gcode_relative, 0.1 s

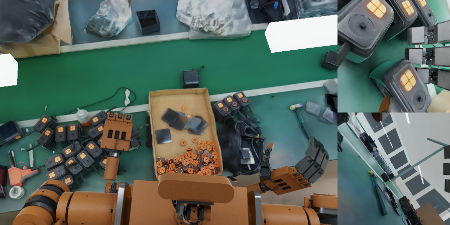R 327 -432 165, 94 -1 -35, 1 100 0, 114, tips -129 -30 147, -226 -162 111, -204 -195 108, -177 -221 95. L 372 260 71, -4 3 -100, 71 70 -1, 40, tips -134 58 130, -148 120 128, -108 131 125, -84 155 114. Camera -46 55 1355, 39 2 -92, 6 -100 1

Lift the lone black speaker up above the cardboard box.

T2 G91 G1 X0.9 Y-0.3 Z5.7 A-0.1 B-0.1 C0.0 S38.5
